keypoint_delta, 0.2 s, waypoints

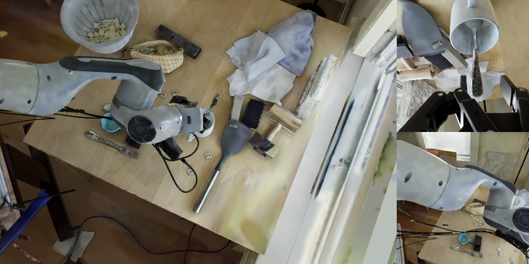R 17 1209 434, 43 79 43, -70 -1 71, 48. Camera 1395, 1 96 29, 100 -1 0

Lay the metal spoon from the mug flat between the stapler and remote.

R510511502509494503502495508
